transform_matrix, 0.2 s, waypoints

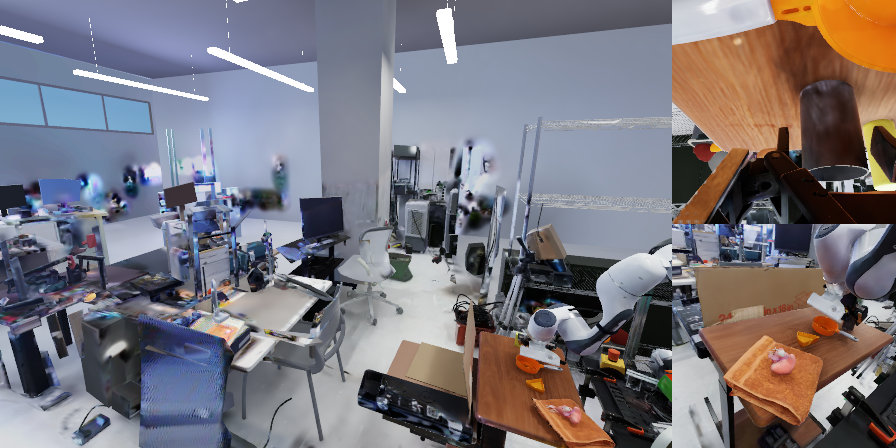R 549 -134 42, -4 -67 -75, 100 -5 0, 62. Camera 747 1379 888, 46 -86 -22, -88 -47 0
matrix: 0.038 0.999 -0.036 0.549 0.745 -0.052 -0.665 -0.134 -0.666 -0.002 -0.746 0.042; gripper: 0.062

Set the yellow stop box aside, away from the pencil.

matrix: 0.036 0.999 -0.035 0.549 0.743 -0.051 -0.667 -0.129 -0.668 -0.002 -0.744 0.052
